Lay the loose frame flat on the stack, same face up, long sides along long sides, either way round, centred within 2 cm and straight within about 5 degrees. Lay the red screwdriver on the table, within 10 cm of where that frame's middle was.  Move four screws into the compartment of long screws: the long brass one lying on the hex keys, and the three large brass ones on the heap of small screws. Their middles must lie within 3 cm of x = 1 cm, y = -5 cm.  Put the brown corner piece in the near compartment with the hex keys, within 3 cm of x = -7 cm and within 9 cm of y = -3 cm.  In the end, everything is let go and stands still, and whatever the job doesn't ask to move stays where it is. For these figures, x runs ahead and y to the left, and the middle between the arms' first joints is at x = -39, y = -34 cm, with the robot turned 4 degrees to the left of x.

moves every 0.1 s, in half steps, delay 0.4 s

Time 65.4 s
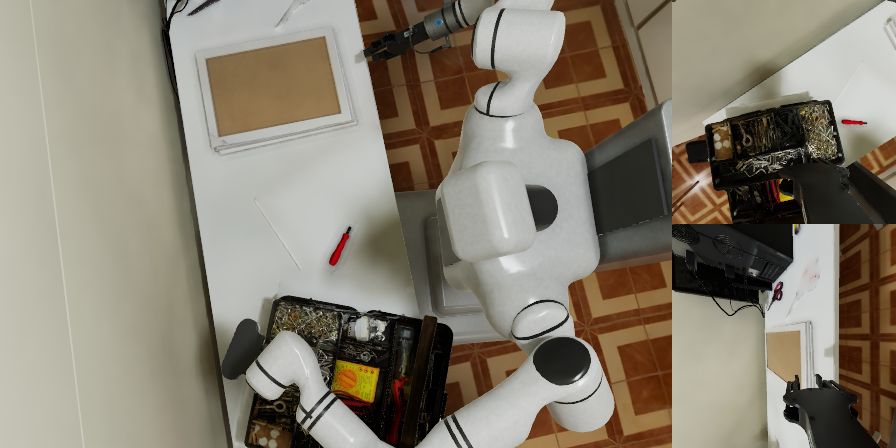C582 R518804390417553482552585512036e585710388 L488782226511599498537498593012e517690192

L513500513
L512500511501502497500
L510498512
L511498514
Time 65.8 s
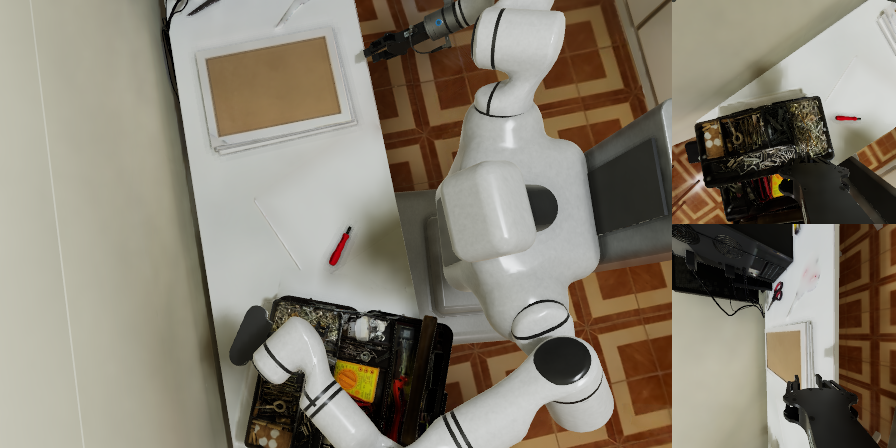C582 R518804390417553482552585512036e585710388 L492782230513599497539498592012e516691194

L508498509
L504500502
L501500502
hold
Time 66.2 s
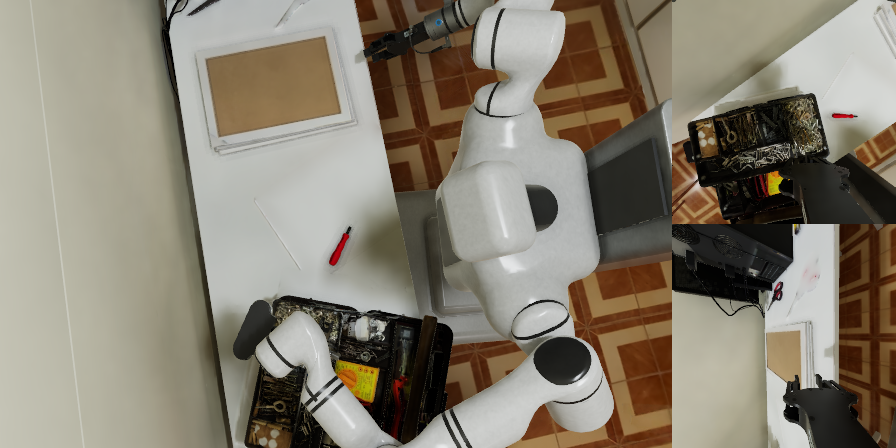C582 R518804390417553482552585512036e585710388 L494782232514599497540497592012e516692194

hold
L497504502
L493508504
L492510503
L492510503
L492510503
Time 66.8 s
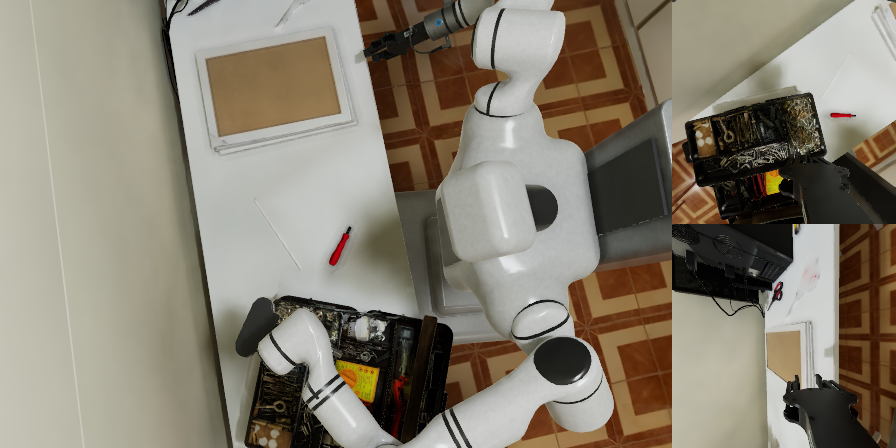C582 R518804390417553482552585512036e585710388 L494782233514599497540497592012e516692195

L492508503
L492510503
L492512503
L495510503
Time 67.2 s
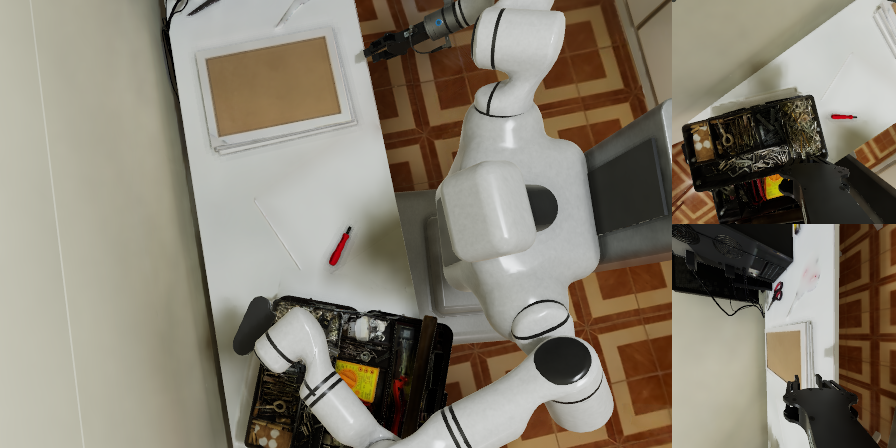C582 R518804390417553482552585512036e585710388 L493784234514599498540496592012e516693196

L497512502
L498514501
L500512500
L503512501
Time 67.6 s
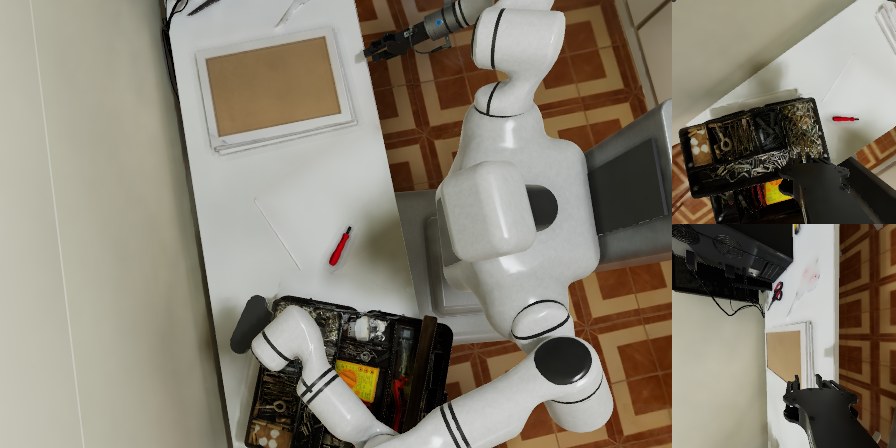C582 R518804390417553482552585512036e585710388 L492785234514599498540496592012e515694197

L502514499
L503512498
L503510498
L502510499
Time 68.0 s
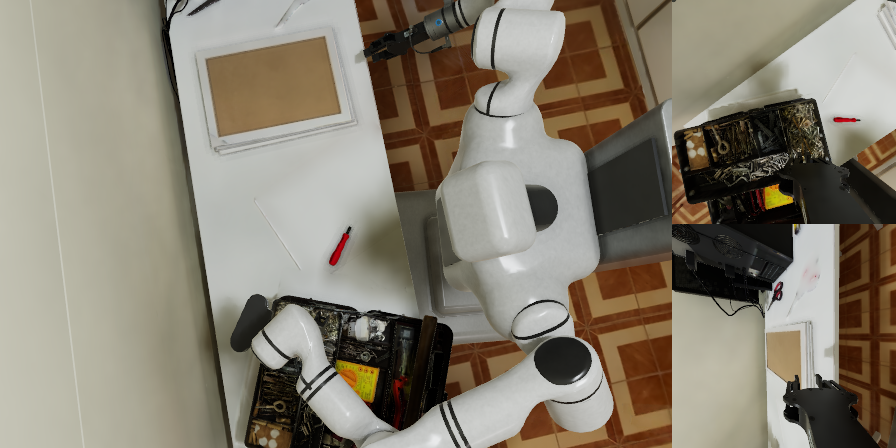C582 R518804390417553482552585512036e585710388 L491788234514599498540497591012e515695198

L503512501
L502512499
L502512499
L500500500
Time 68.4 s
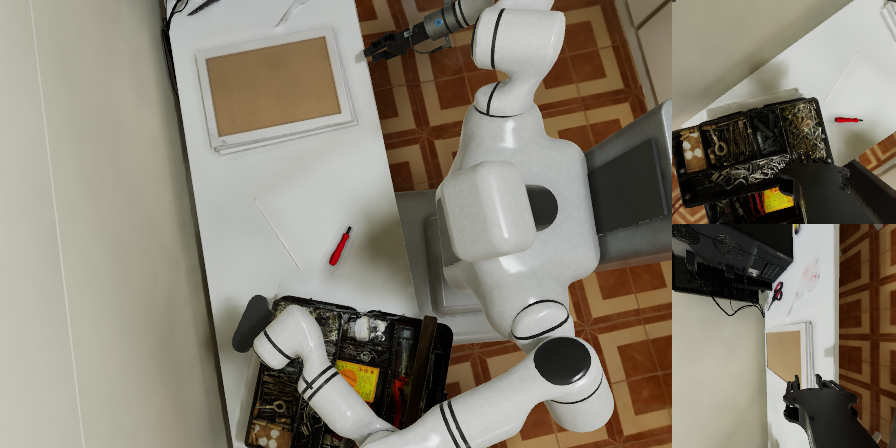C582 R518804390417553482552585512036e585710388 L492790234514599498540497592012e515696198

hold
hold
hold
hold
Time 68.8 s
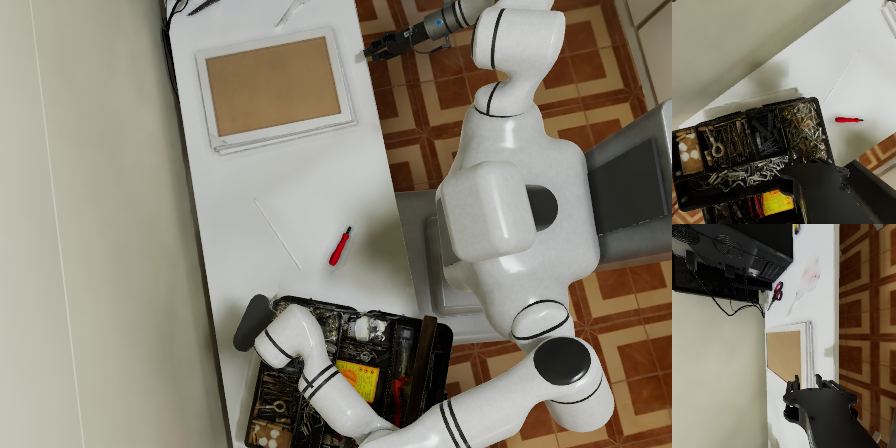C582 R518804390417553482552585512036e585710388 L492791235514599498540496591010e515697198

L500502500
L500504500
L500504500
L502506499
L502504499500500500490
L500504500500500500490
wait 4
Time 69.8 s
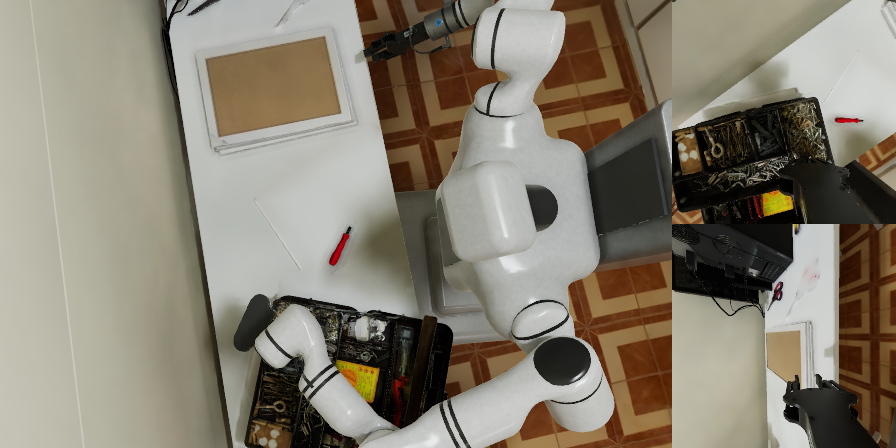C582 R518804390417553482552585512036e585710388 L492791235514599498540496591004e515697198

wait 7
L496480498
L492458495
L474462474500498504497
L462480451501494509497
L463492445501492509497
L462496444501492509497
L460498440501492509497
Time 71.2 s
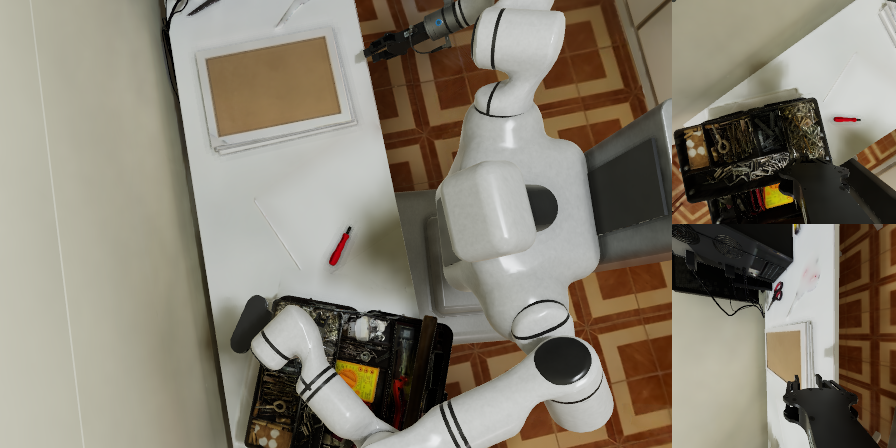C582 R518804390417553482552585512036e585710388 L491787234514599498540496591004e515695197

L461498439501490509497
L464498443501490509497
L466500450500492507497
L472500456502494506497
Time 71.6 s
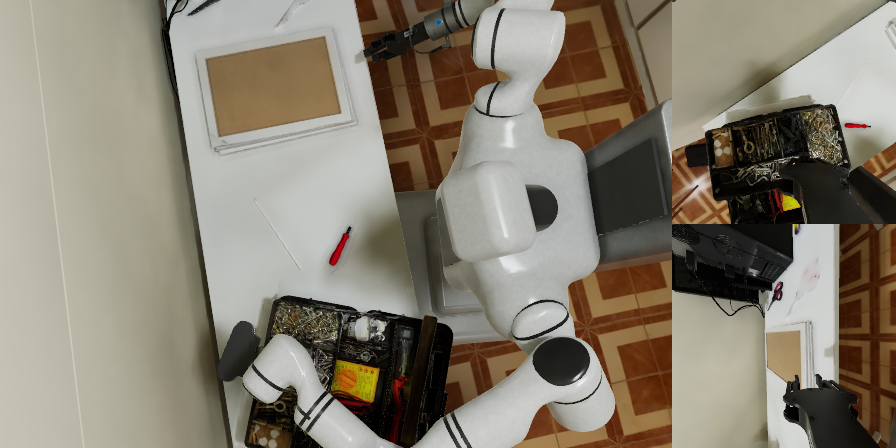C582 R518804390417553482552585512036e585710388 L483785223508600499537498593004e518692192

L477500467502496506497
L483500473500494504497
L489506486
L493512493
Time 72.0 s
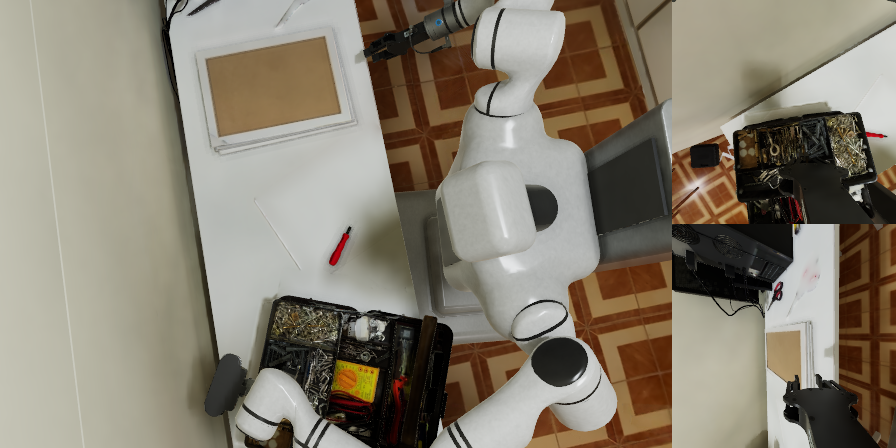C582 R518804390417553482552585512036e585710388 L477785212503600499532500595004e520691188

L496516498
L498516497e502520503
L500516496
L502518499
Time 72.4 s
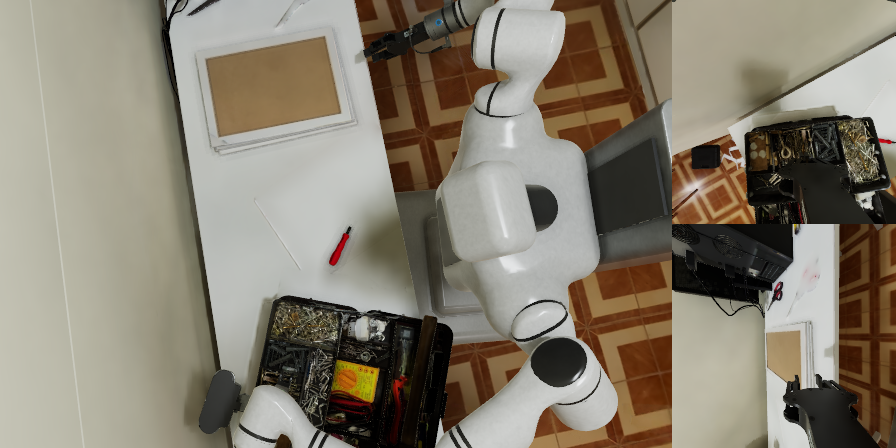C582 R518804390417553482552585512036e585710388 L473785208500600500530500595004e521692187

L499514498
L499508498
hold
hold
